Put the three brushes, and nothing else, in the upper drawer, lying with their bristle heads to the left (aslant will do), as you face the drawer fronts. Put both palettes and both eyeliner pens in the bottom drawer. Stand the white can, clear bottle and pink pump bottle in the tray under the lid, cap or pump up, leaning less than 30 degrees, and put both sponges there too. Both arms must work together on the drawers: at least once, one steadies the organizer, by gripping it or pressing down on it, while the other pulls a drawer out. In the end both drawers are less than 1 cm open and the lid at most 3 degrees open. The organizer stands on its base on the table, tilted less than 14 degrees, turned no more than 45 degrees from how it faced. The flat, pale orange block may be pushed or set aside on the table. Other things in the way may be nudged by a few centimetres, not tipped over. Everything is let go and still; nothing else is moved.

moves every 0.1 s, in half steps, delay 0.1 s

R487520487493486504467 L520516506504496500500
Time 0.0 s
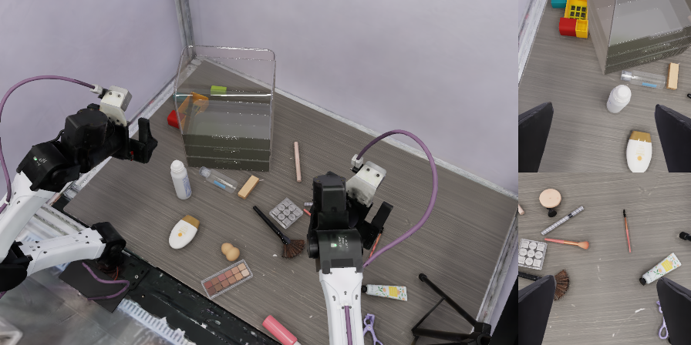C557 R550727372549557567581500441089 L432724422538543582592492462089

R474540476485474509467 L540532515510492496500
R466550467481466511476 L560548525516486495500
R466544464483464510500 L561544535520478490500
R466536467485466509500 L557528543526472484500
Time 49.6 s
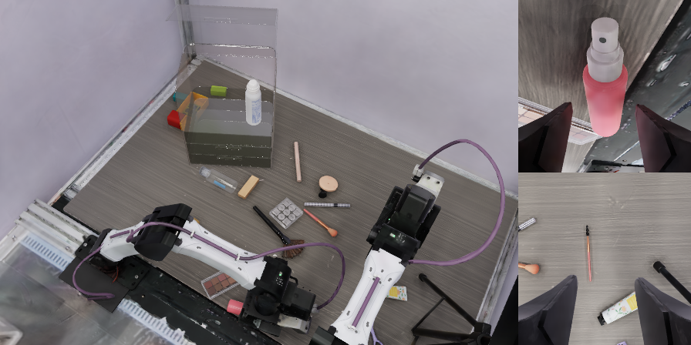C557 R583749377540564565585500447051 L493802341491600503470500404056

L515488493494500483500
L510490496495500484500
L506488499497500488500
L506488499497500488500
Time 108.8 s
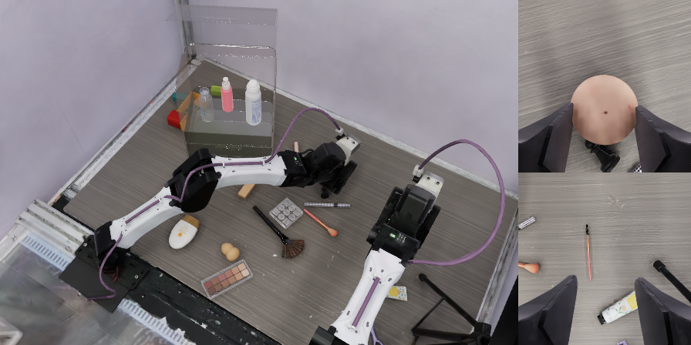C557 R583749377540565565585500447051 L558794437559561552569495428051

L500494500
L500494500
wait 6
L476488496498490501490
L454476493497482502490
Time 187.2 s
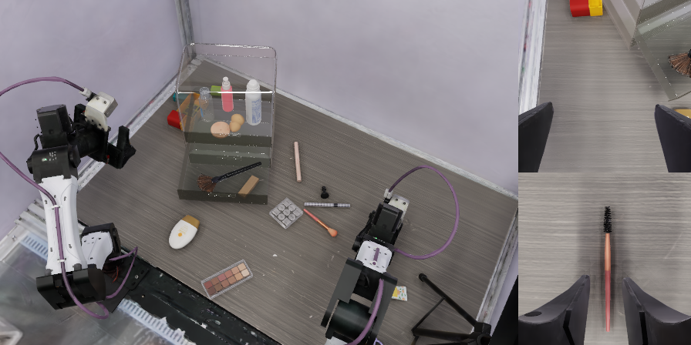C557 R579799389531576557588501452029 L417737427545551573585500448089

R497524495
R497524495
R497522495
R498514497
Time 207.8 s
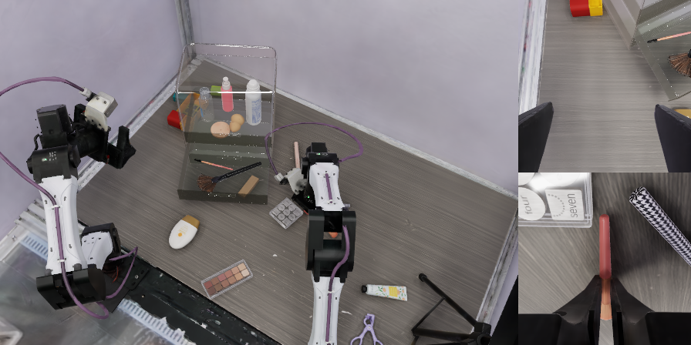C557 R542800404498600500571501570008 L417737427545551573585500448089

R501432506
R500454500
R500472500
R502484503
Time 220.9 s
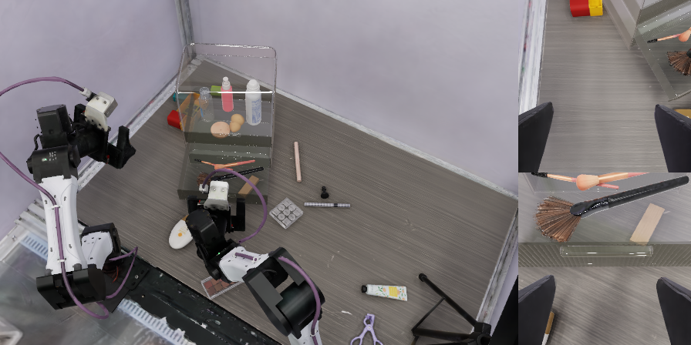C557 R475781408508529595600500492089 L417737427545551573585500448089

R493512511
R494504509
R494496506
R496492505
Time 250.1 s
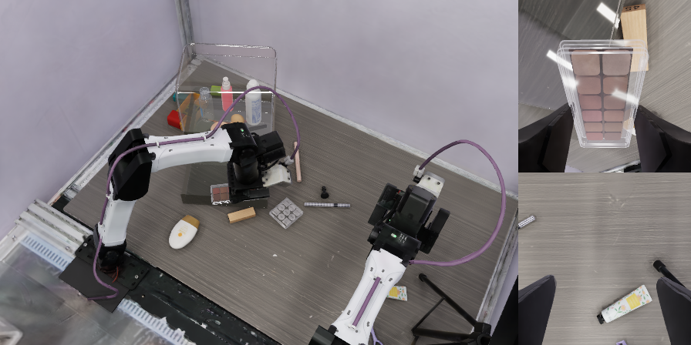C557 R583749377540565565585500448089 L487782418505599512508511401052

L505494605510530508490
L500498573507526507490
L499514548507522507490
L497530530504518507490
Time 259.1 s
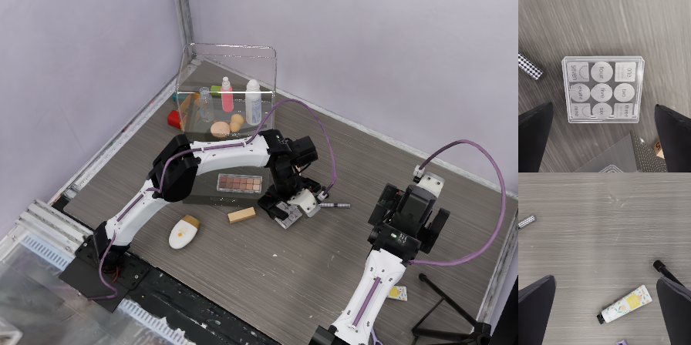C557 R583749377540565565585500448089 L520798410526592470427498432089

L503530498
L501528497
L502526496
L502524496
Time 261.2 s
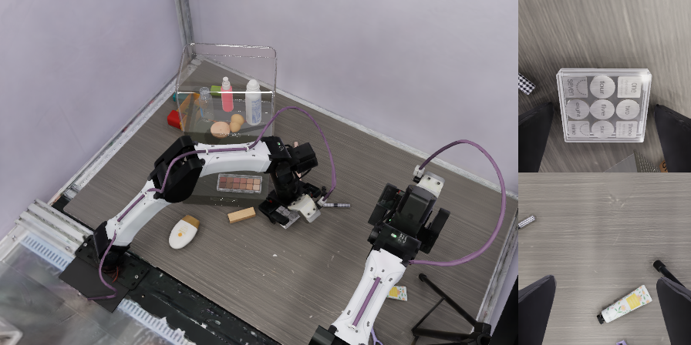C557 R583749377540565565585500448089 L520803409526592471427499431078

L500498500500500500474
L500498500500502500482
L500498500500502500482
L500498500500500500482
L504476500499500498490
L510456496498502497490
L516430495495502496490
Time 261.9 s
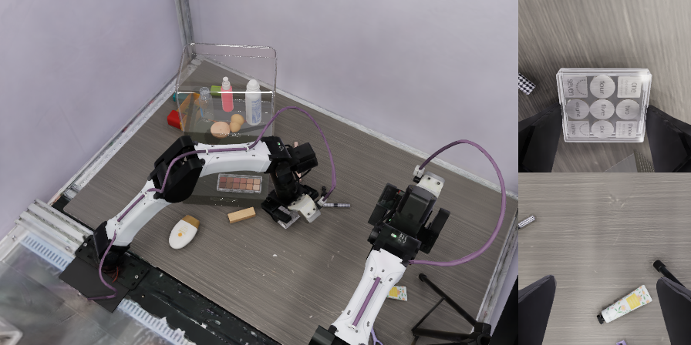C557 R583749377540565565585500448089 L520802409526592470427498431070

L525410494493502493490
L520418490491502494490
L508440483489502497490
L495474480488502503490
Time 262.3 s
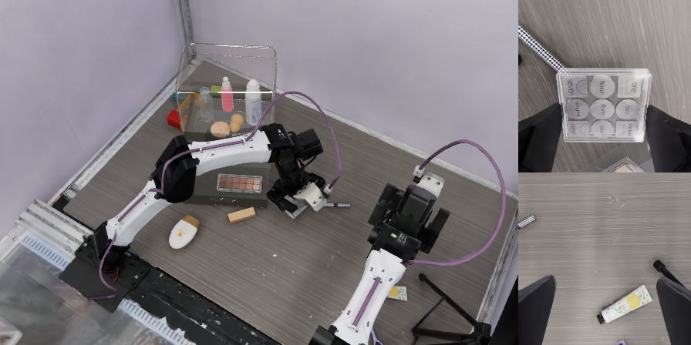C557 R583749377540565565585500448089 L525788411532591472427504432070

L493492481489502505490
L496500482490500504490
L501498486491500501490
L504496488493500500490
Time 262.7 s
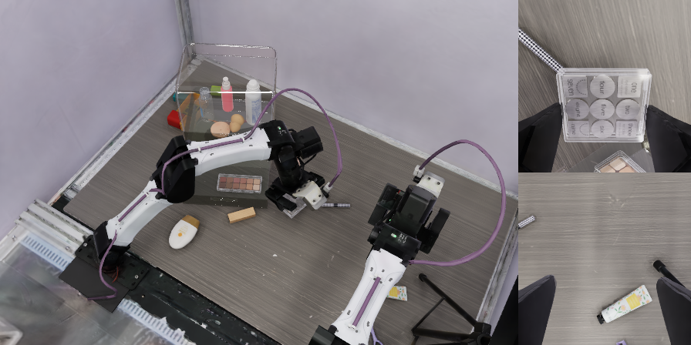C557 R583749377540565565585500448089 L523788410529591470427501431070

L506494487492502498490
L505494490495502499490
L505496492
L501498495
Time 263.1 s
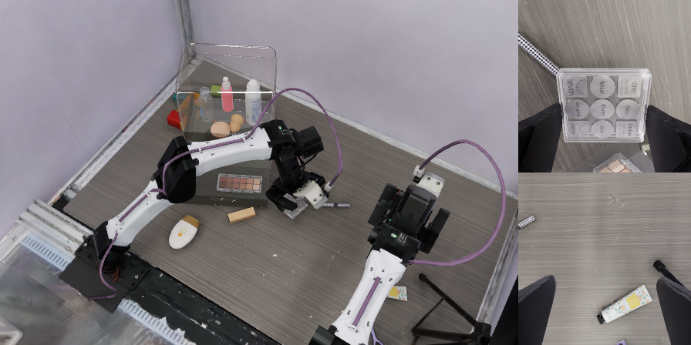C557 R583749377540565565585500448089 L524787409529590468427499432070

hold
hold
hold
hold
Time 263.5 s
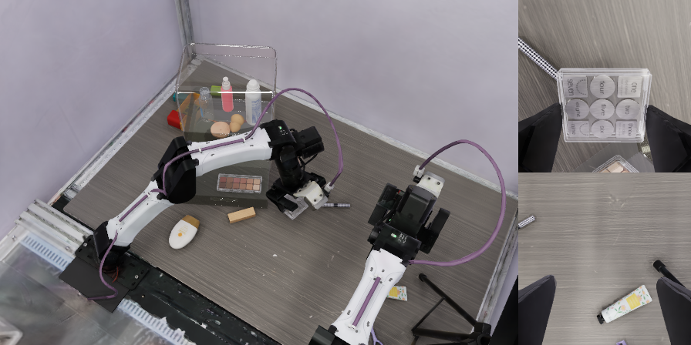C557 R583749377540565565585500448089 L524787408529590467427499432070

hold
R489516516496514505460 L483488510504494500490
R480534533491526512460 L465474519509490499490
R476546541487536517460 L443460530514482501490
R474546542487538517483 L435424547522478494490
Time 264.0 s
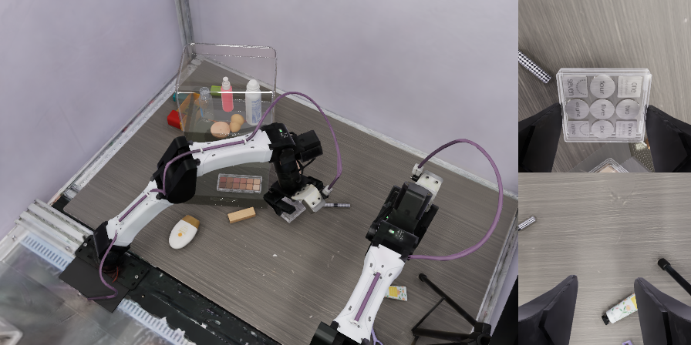C557 R581753382540569560582502443046 L519792406523591465428492431070

R481538530488542515488 L437398562529474487490
R484532524489544513500 L432404572532470487490
R482530525489544513500 L425426574531466493490
R481534523489544516500 L419450571529464498490
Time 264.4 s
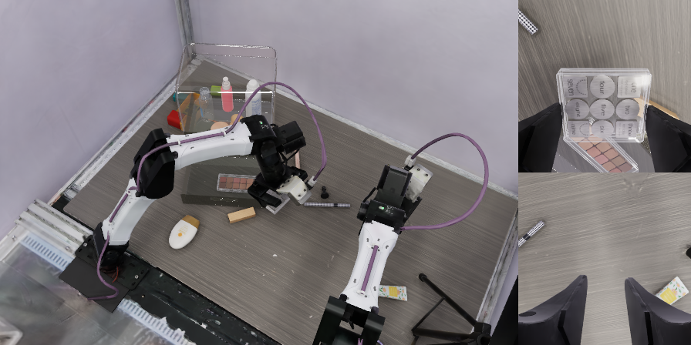C557 R578759389543575550572505431034 L508780412529593476436500423070

R487526510490534511500 L443466556522472498490
R485528509490534511500 L439472558522470498490
R481530511489534513500 L436470560524466497490
R478532521489536513500 L421472562523462500490
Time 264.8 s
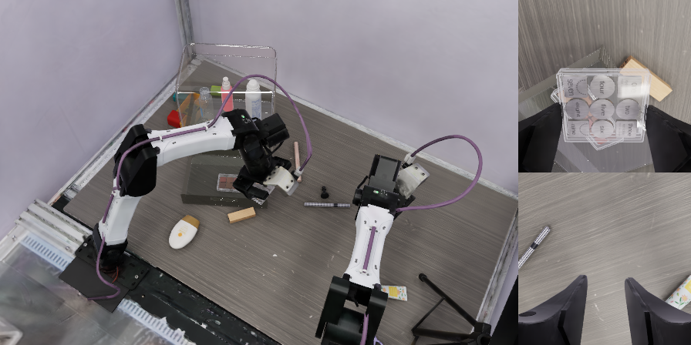C557 R575764393544580541561507421034 L498780416527595485446502416070

R473542526489538516500 L414470567526460500490
R472546519487540517500 L415470568526458500490
R473542517487540517500 L417478564524460502490
R474540518489540516500 L415482564523458503490
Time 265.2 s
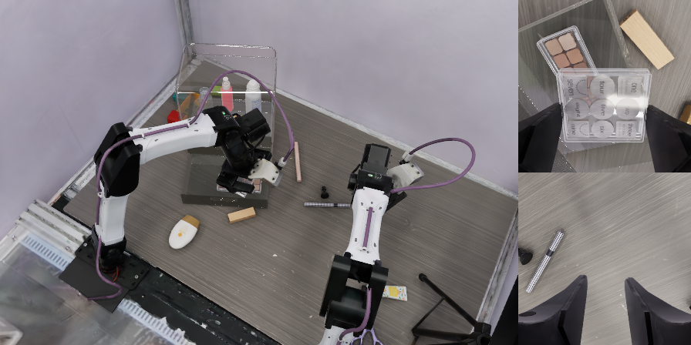C557 R572771400541585532548510413034 L485779423525597495461505408070

R471540518490540518500 L413484565524458504490
R472540515489538516500 L415484561522460505490
R470542516490538518500 L414486559522460505490
R467542518490538518500 L412490559522460505490
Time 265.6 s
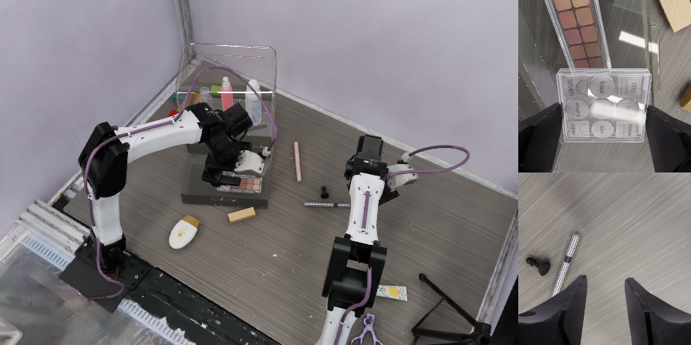C557 R569777406537590524532512406034 L474780429520598503477508403070

R465540516491536520500 L427506549519466505490
R463538513491534520500 L446516542518474503490
R463536509493530519500 L473530533516484500490
R465532507493528519500 L487540529517490497490
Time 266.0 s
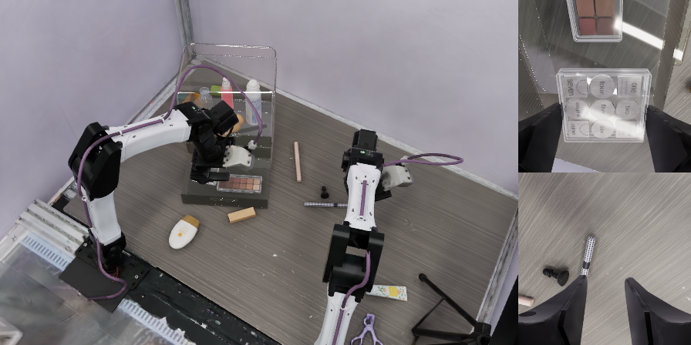C557 R566782411533592518516514402034 L465784432516599507489509401070

R467528504493522516500 L493542527517492497490
R471524502492518514500 L495538531517494497490
R472520496493514511500 L498532532517494497490
R474514492492512510500 L498526532515494498490
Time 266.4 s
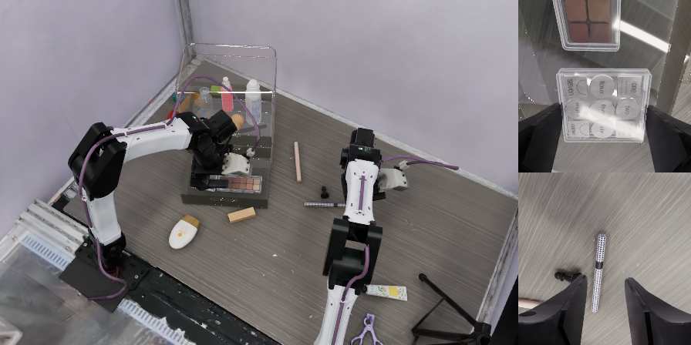C557 R564786414529594516506515401034 L465791432517598509489510401070

R475514494491510508500 L494526529513494499490
R477514493491510508500 L492524526512494500490
R477516493491510508500 L491524524510494501490
R477516489490508506500 L490520522510494501490
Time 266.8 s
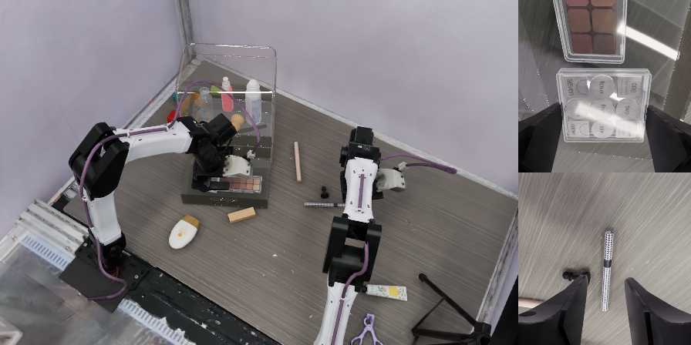C557 R563787416527595516501516401034 L465794433518598510490512401070

R478516490490508506500 L491520524511494503490
R477516493491508505500 L487520522511494503490
R477516493493508507500 L487520522509494504490
R478514487491506505500 L487516522509494504490
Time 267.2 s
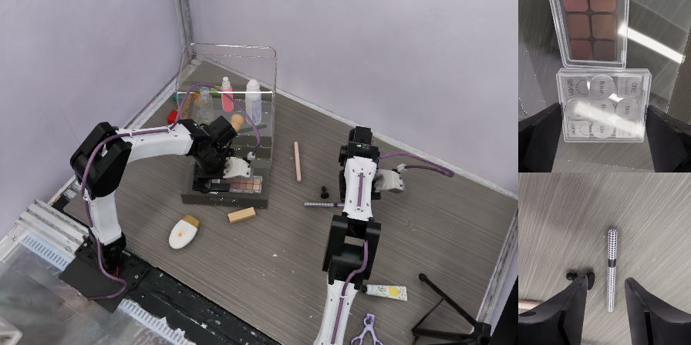C557 R562788417525596515497517401034 L465796433519598511490513401070

R480510486490504504500 L487512522509494504490
R482508485490502504500 L486512520509494504490
R483508484489500502500 L486512520509494504490
R485508483489500502500 L486512520508494505490
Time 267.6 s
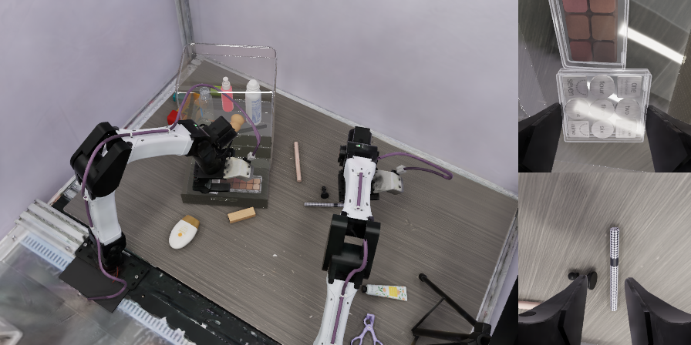C557 R561789418525596515495517402034 L466796433519598511490513401070

R485508483489500502500 L485514518507494503490
R486508485491500501500 L486512516507494503490
R492506486494500501500 L486512508503496505490
R498502492 L486512497500498507490
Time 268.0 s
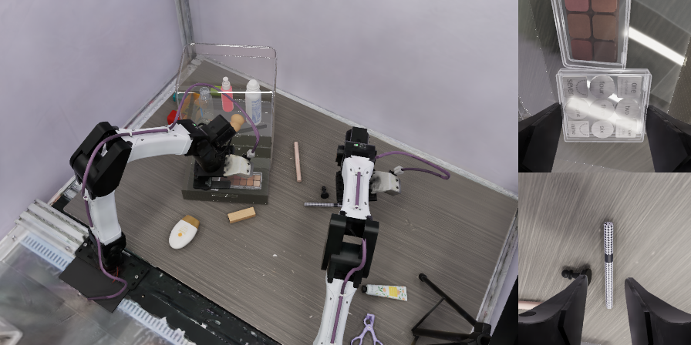C557 R559789416524596512495513401034 L466796437520597516492518402070

R501502495 L487512489497500507490
R503500498 L487512489495500508490
R504500500 L487512487494500506490
L487510487494500506490
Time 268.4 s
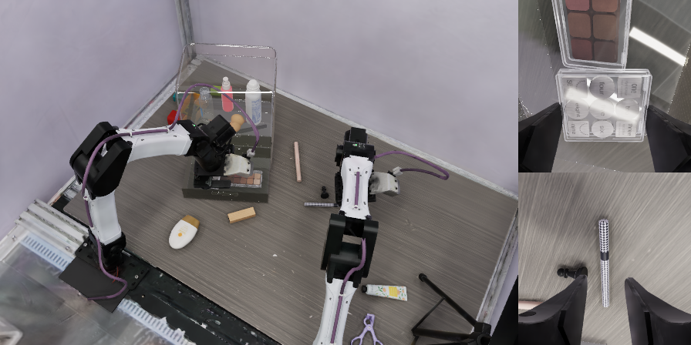C557 R559789416523597511495512401034 L466797437520596517493519402070

L487510487494500506490
L487510487494500506490
L487510487494500506490
L487510487494500506490
L487510487494500506490
L487510487494500506514
L487510487494500506511
L488508488494500506509
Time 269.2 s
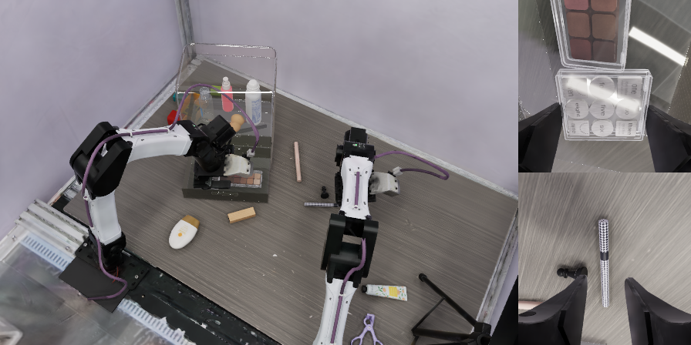C557 R559789416523597511495512401034 L464799436518597516493517402081

L500494496
L510482505
L512480509506502494500
L513480511506502494500
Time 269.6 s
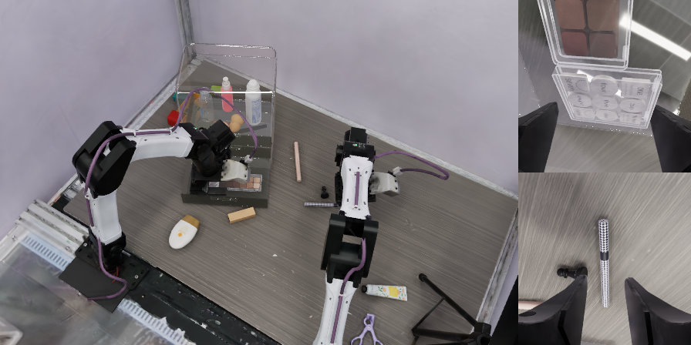C557 R559789416523597511495512401034 L462801434514598513492514401080

L513480511506502494500
R498520504 L512464509506500494500
R495540508 L510448505504500495500
R494556509 L507434500504500495500
R495566508 L502428496
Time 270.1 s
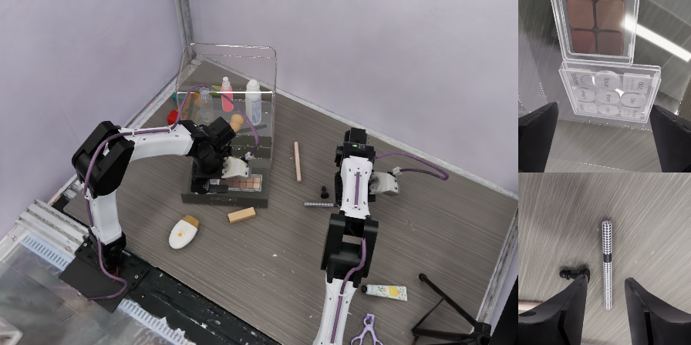C557 R559792416524596512495513401034 L464796436516598514493515401080

R495554508 L499446494
R494540506 L496456490
R493526504 L495464489
R494522501 L496466490
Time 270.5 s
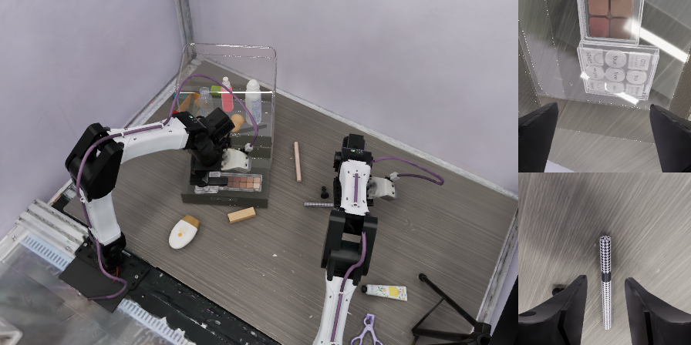C557 R559798417524596512495513401034 L463789435516598515493516401080

R493520500 L499464491
R493522497 L500470493
R491520496 L501474495
R492522495 L501474495
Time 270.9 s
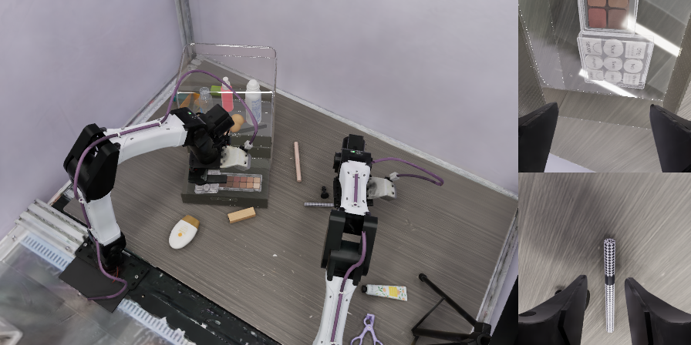C557 R559799418524596513495514401034 L463785435516598514493515401080

R491524494 L502472496
R491524494 L504470495
R491522494 L502474496
R491520494 L502480496
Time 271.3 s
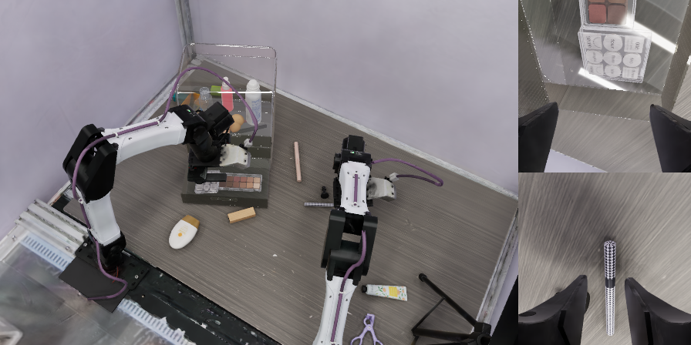C557 R559800418524596513495514401034 L463782434516598514493515401080

R491518494 L502486496
R491516494 L503490498
R491516494 L504490500
R491514494 L505490501
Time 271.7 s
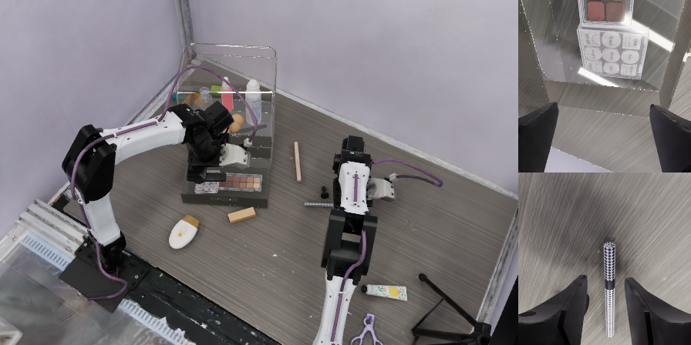C557 R559800418524596512495514401034 L463782434516598514493515401080

R492510495 L504492502
R497504499 L504496502
hold
hold
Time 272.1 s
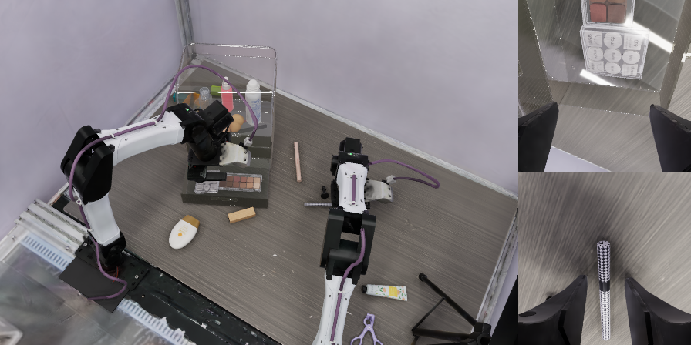C557 R558802417523597511495513401034 L463781434517597515493516402080

hold
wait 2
R503498501499498498466
R503498501500498500466
R503498501500498500479
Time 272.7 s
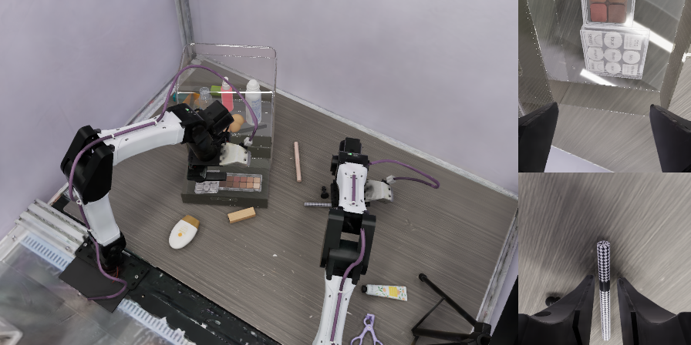C557 R558802417523597511495512401009 L463781434517597515493516402080

R503498501500498500492
R503498501500498500492
R503498501500500500492
R500482500
R499468498
R496448498
R496434498
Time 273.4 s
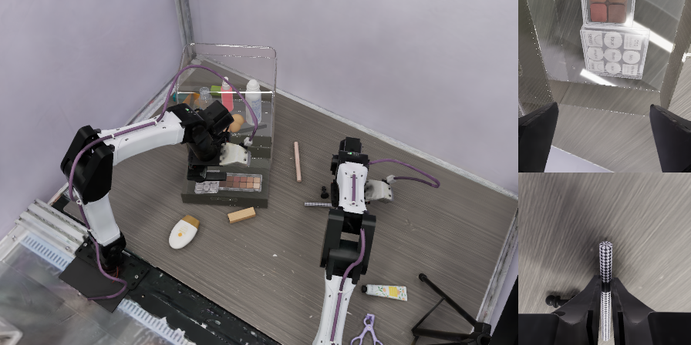C557 R558800418523597511495512401009 L463781434517597515493516402080

R495434496
R494440494
R494456490
R493466493
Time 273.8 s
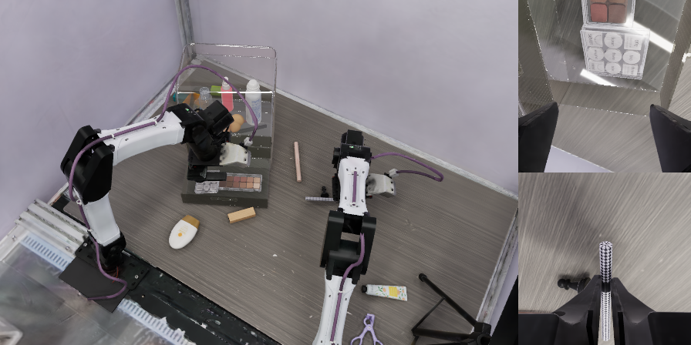C557 R558794418523597510495512401009 L463781434517597515493516402080

R494472494
R495472499
R496472500
R495472503
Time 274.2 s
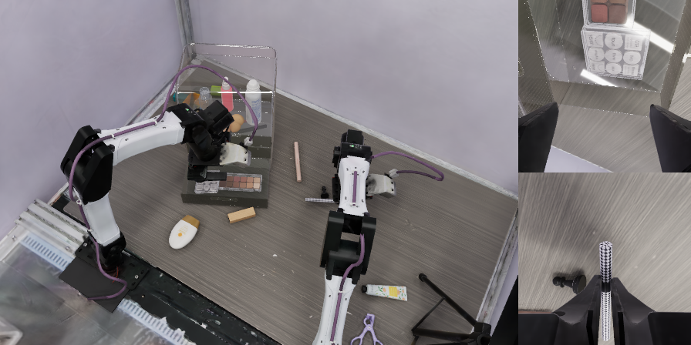C557 R558794417523597509495510401009 L463781434517597515493517402080

R495474503
R496474505
R497478502
R499478503
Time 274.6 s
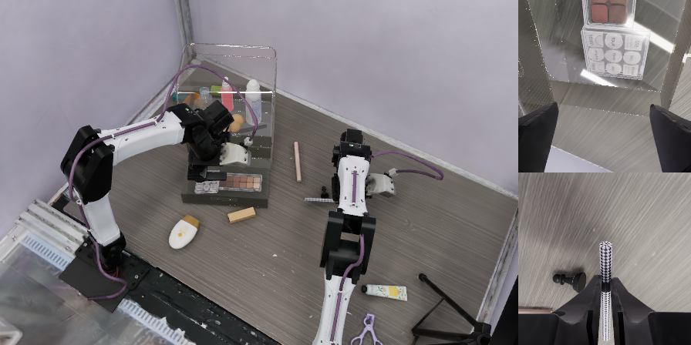C557 R557793417523597509495510401009 L463781434517597515493517402080

R501482502
R501486502
R501494502
hold
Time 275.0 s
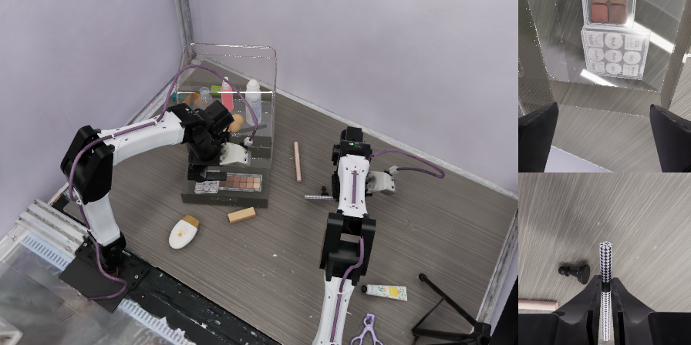C557 R557790417523597511496513401009 L463781434517597515493517402080

R500506500
R500506500
R500506500
R500506500
R500506500
R500506500
R500506500
R500506500
R480498510503498501492 L488484491498492497500
R459490521505498501492 L477468481495484491500
R435480532511496503492 L466452474494476487500
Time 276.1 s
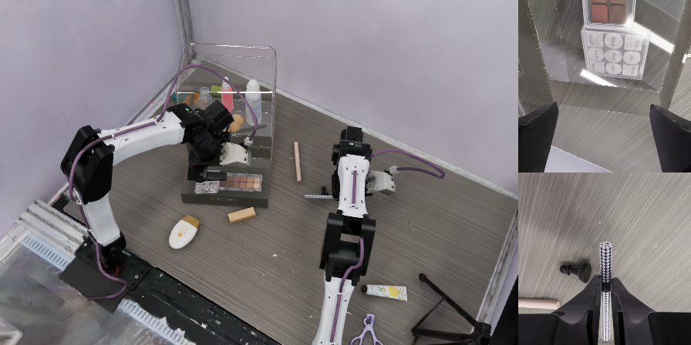C557 R556790418523597512495513401009 L463780434517597515495516401080

R419474540514496503492 L456440466492472484500
R415476540513498506492 L449438463491470482500
R442486528510500505492 L457462468491476489500
R445490524510502505492 L455474469488478488500
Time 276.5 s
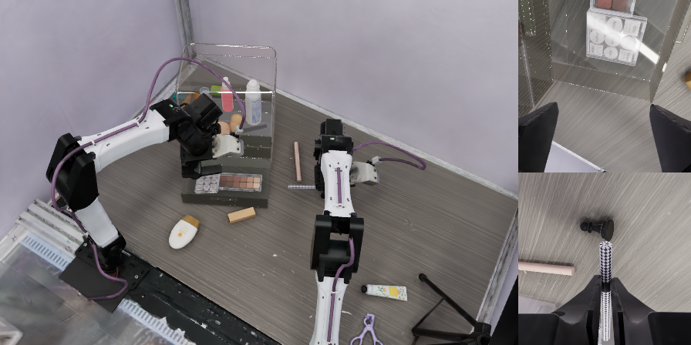C557 R543783425522595522499522403009 L459770432524595519509518402080

R441502522509502506492 L455482469488478488500
R427496530513502506492 L447478471488474484500
R434496531512502504492 L459478476490480487500
R430492536516502504492 L462476476492480484500
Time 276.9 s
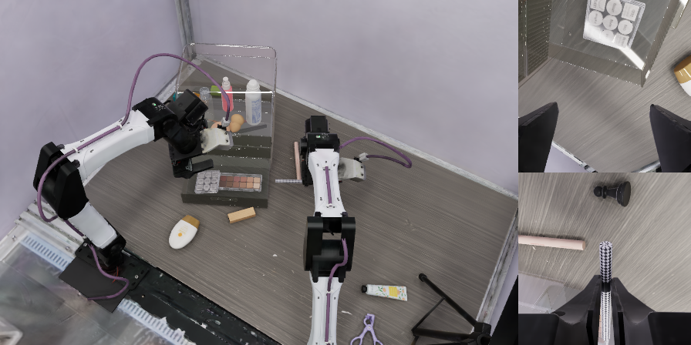C557 R533782426520595525499526403009 L454766430529594521521515403080

R432492539520506502492 L463480478492480484500
R428496539522508501492 L456478478492476479500
R441500534518506498492 L462482481494482483500
R438500533520506497492 L467482480494482483500
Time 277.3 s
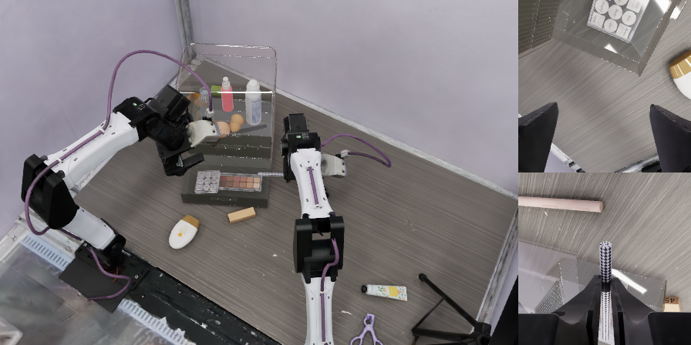C557 R521780430520592533498534406009 L448761429534591525532513406080

R438502533521510496492 L468486482494484483500
R431502537526512496492 L462484481495480480500
R445506529521510496492 L468488482495484484500
R439510528520510495492 L468482482497482480500
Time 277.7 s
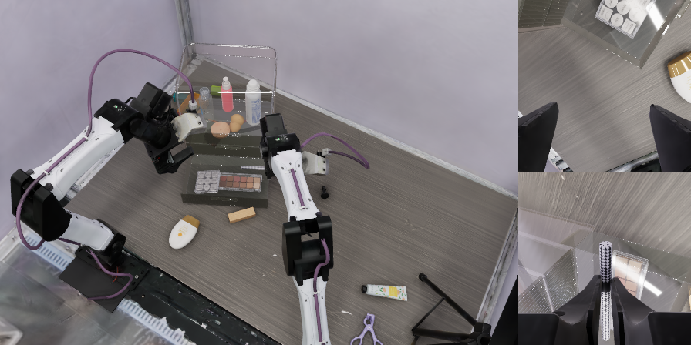C557 R509778434521588542497543410009 L443757429539587530542512410080

R442512528520512495492 L466480483498480478500
R448510530520512495492 L463486485498480478500
R449524536518512496492 L457476487502476473500
R457538540516510495492 L457470487505474469500
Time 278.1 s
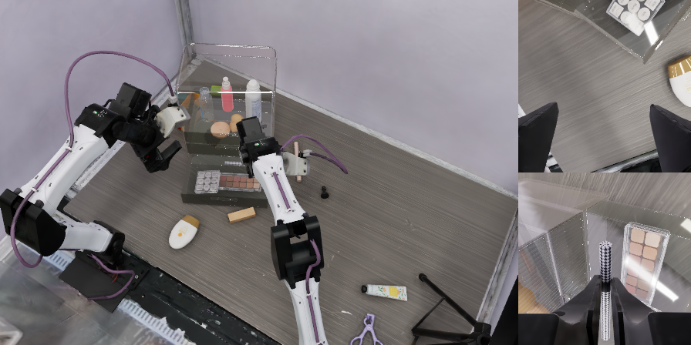C557 R499776436524584549495551414009 L438753428544582537553509416080

R479556546511510495492 L452468490508470467500
R495570545507508496492 L452464490511470465500
R507576545505506497492 L454464490514470466500
R508576547505504497492 L461464493515472467500
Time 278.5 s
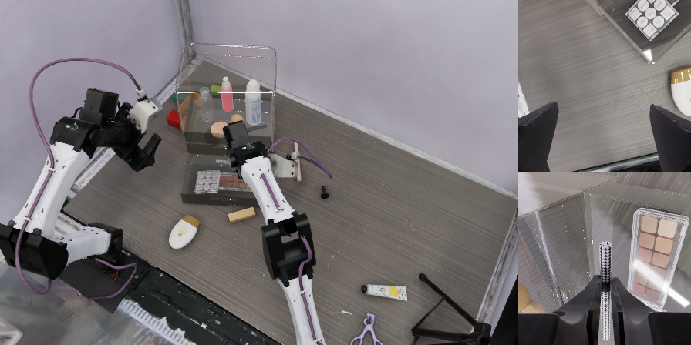C557 R496783440526582551493554416009 L427747428546572552570506429080

R509558541505504497492 L480476498512482474500
R510548531 L487478501511488477500
R509538523 L488482503511490479500
R511532519 L483482506511488479500
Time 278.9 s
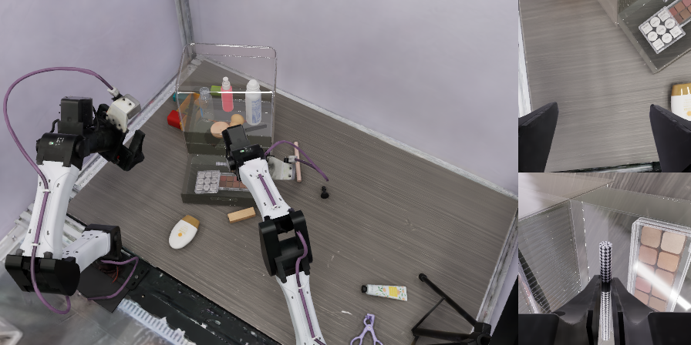C557 R495788443526582552493555417009 L422743427546564562579503439080

R512536516 L486480504513490483500
R513542511 L493482504511494484500
R513546506 L496486505511496487500
R514550501 L496488505509496488500
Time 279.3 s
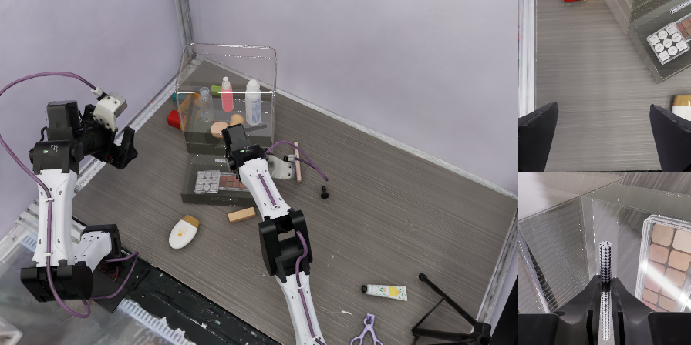C557 R494788445525580554493557418009 L418739427544558569584501445080

R515554498495502496492 L494490506509496488500
R515552498495502496492 L493488504509496488500
R514542501 L496492505508498490500
R514534503 L503494505505502492500
